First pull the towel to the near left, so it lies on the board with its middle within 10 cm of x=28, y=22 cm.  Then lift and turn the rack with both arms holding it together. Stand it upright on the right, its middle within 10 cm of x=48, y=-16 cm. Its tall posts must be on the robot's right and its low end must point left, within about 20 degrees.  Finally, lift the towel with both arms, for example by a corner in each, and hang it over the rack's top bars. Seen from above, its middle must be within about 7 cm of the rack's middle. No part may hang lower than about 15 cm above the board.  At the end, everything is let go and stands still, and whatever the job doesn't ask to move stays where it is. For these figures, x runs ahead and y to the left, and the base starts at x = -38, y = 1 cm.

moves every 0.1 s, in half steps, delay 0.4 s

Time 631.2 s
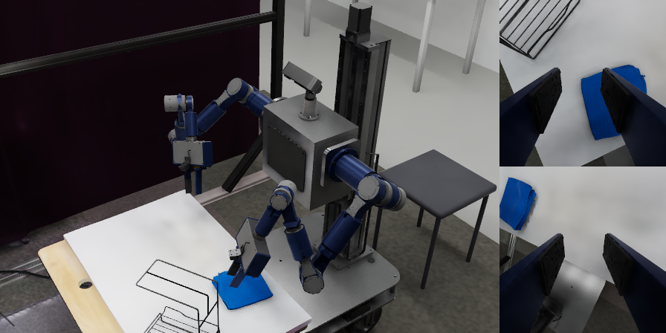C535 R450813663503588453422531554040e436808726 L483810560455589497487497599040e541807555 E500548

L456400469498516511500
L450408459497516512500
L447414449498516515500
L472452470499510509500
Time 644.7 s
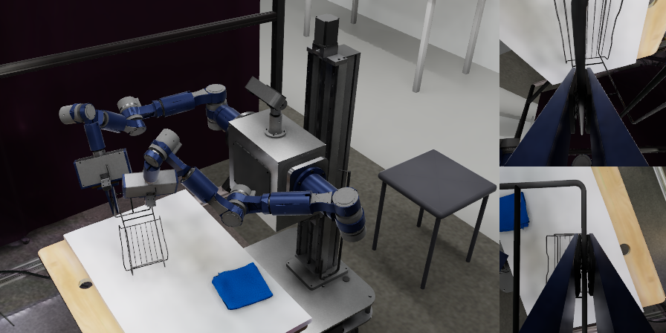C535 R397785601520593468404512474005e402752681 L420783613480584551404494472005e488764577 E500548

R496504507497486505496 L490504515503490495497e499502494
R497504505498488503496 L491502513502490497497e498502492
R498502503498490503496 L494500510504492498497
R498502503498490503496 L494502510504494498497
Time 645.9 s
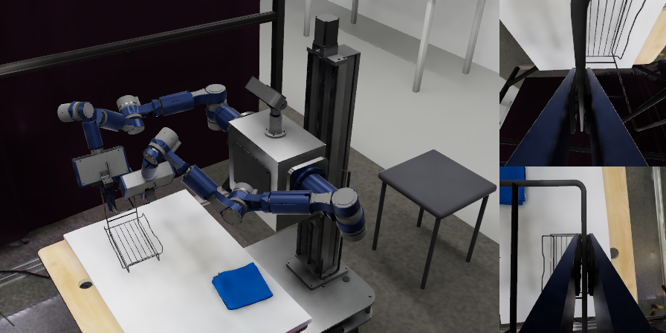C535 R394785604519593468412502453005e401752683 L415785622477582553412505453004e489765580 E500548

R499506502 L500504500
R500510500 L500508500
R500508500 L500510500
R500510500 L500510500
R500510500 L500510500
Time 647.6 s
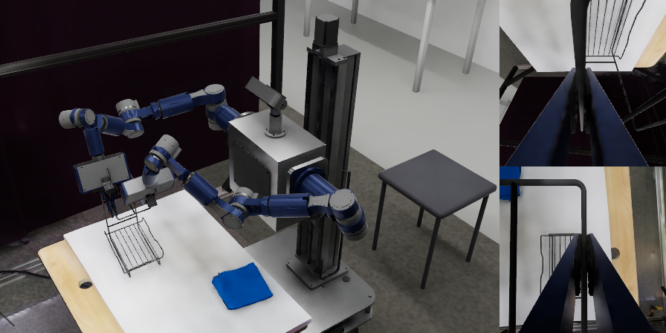C535 R394791604518593468412500452005e400757685 L415790622476581553412505452004e489771581 E500548

R499498502
R499496502
hold
R500500500500500500526 L500502500500500500527
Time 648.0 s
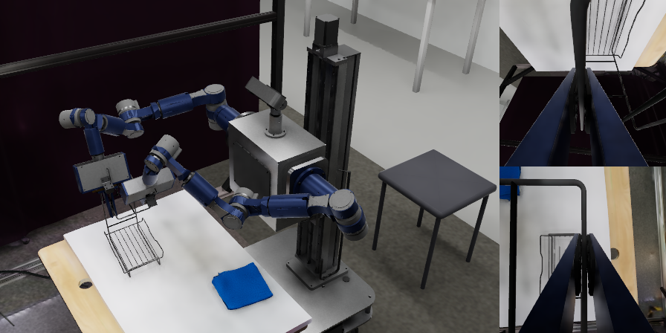C535 R394791604518593468412500452005e399757685 L415790623476581553413505452004e489771581 E500548

R500500500500500500526 L500500500500500500527
R500500500500500500511 L500500500501500498511
hold
hold
hold
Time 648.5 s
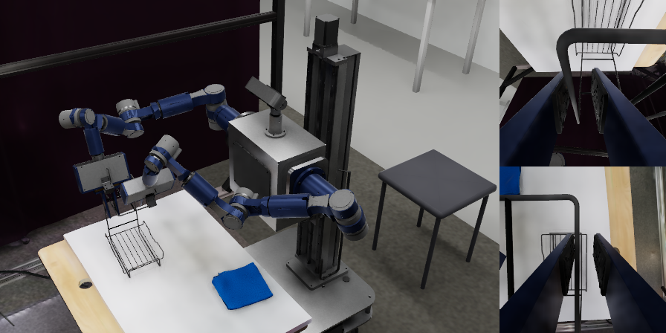C535 R394791605518593469412501452029e399757685 L414791622476581553412505452030e489771581 E500548

R499466497492498509516 L515470484502506508516
R502430494484498518516 L528442463504512517516
R517428470482500521505 L539440458506514516505
R528440452481504523500 L547446459509514513500
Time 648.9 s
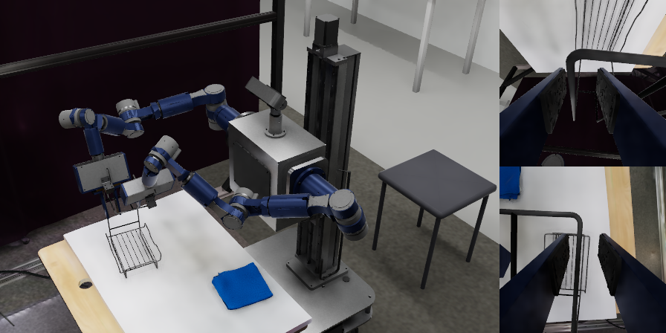C535 R394791605518593469412501452030e399757685 L414791622476581553412505452030e489771581 E500548

R536448447481504523500 L548448457509514515500
R541452448482504521500 L550452456511514516500
R543450447481506519500 L551452457508512521500
R543446447480506520500 L550452458504512524500
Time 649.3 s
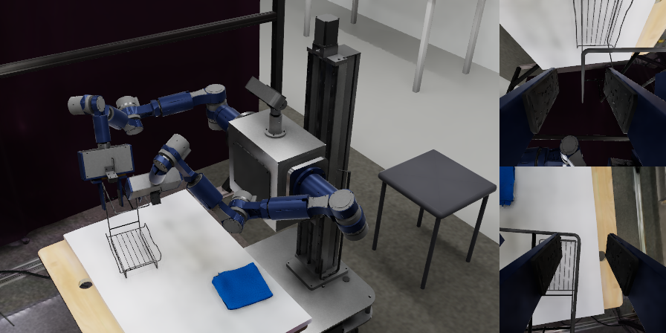C535 R397778599504590457413482454046e400754685 L422778614472576559408496461046e489773578 E500548

R525470471490502512500 L528472478503508514500e500504481
R507494493 L506494494e499504487
hold
hold
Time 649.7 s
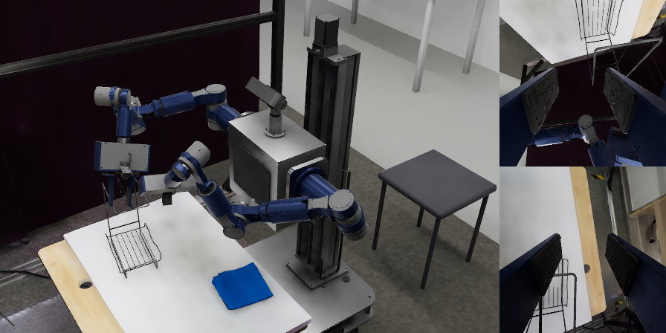C535 R407766587488582444416461462046e402752681 L434767604467567567406483470046e489775574 E500548

hold
hold
L499510487498496499500e501510491
L496540455495486497500e505536470
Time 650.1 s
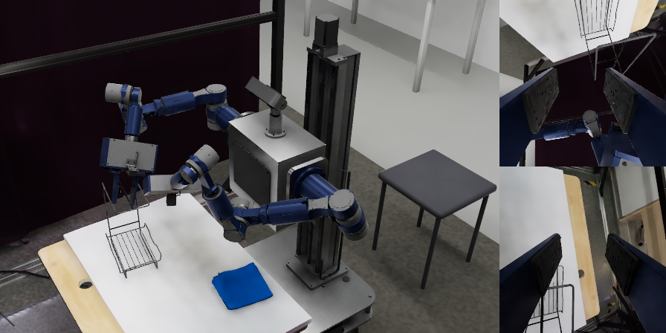C535 R407765586487581443417460462046e403751680 L434767604467566567406483471046e489777571 E500548

L500580419492478495500e515570443
L514622397488472490500e531602422
L538654392482472484500e553622410
L571678400478476479500e578632407
L604690422477484476500e603634414
L629684450477492473500e619620424
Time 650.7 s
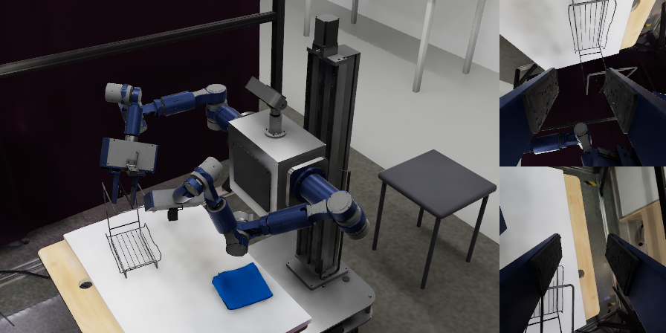C535 R407765586487581443417460462046e403751680 L436786585459573555412485455046e496793559 E500548

L644666476482500472500e623600438
L642632489486506474500e615574450
L620594501492508479500e591548465
L574554502497504486500e557528482
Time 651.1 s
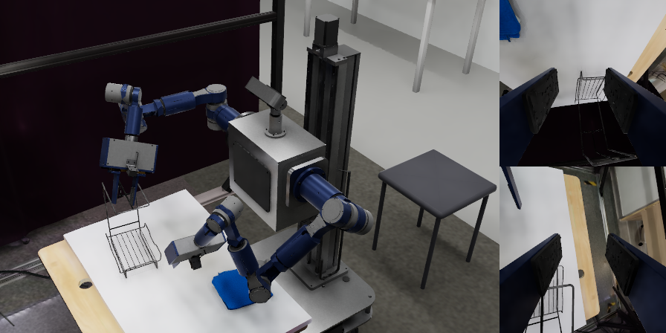C535 R407765586487581443417460462046e403751680 L455820572467586538415490448046e512814544 E500548

L528520501e520510494
L506504499
hold
hold
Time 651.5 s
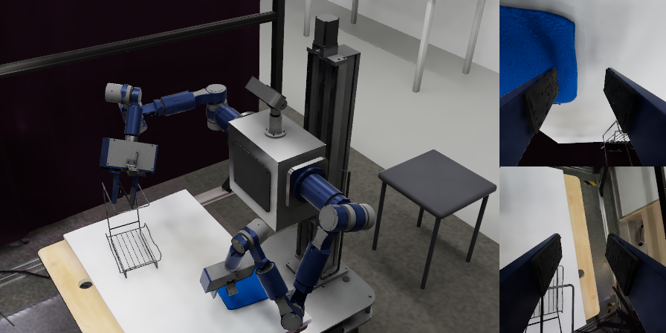C535 R407765586487581443417460462046e403751680 L480841571482592534412500452046e530827536 E500548

hold
R510512495501500498500e501506498
R537550483507502493500e507516485
R572598470513502487500e517528470
R604638464518502483500e525538461
R628664470525504480500e535544453
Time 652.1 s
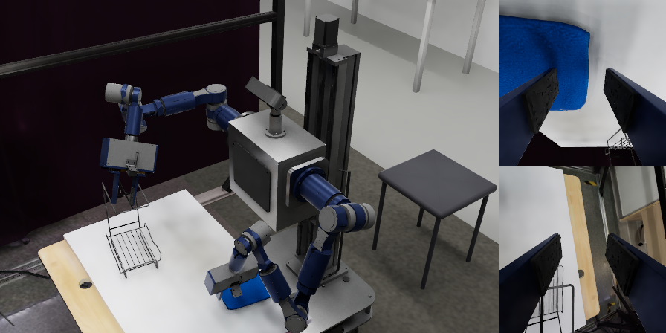C535 R409768586487582445416462462046e404753678 L480842571482593533412500452046e532828535 E500548

R646678487527506479500e542546449
R654678504528506482500e545548452
R648668521526506486500e548546455
R636648532524508489500e545540462
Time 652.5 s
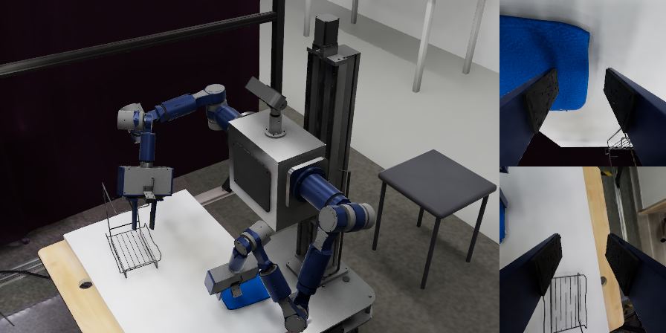C535 R428794579496590456411477461046e409759672 L480842571482593533412500452046e532828535 E500548

R614620537520506491500e542532468
R586586533515504495500e531524477
R550550522508504498500e520514487
R516518508e505504496
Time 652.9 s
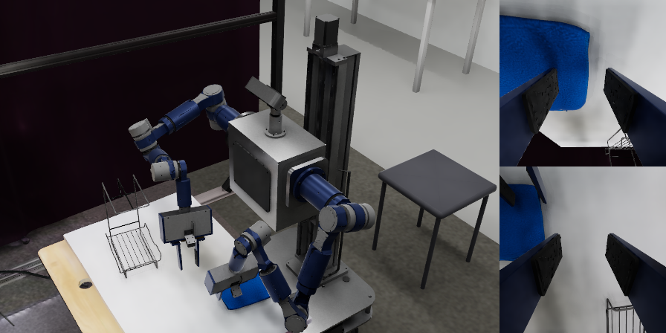C535 R459830583504597474407495464046e417767663 L480842571482593533412500452046e532828535 E500548

R504502500
hold
hold
hold
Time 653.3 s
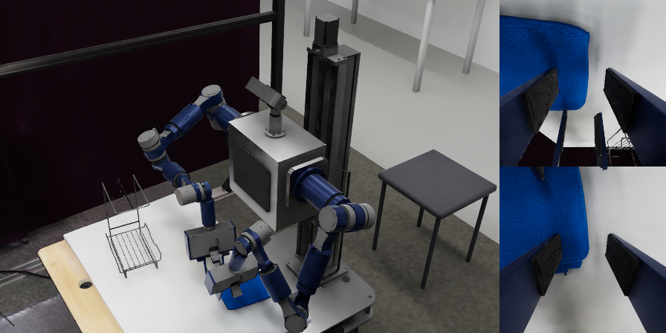C535 R471842588506598481406499467046e423771658 L480842571482593533412500452046e532828535 E500548

R497504501501498498500 L499504502
R497508501 L497508501
R498510499 L498508499e496516540
R496510500500498500500 L498508499500498500500e492518554
R497508501 L498508503
R498508499500498500500 L497508501500498500500
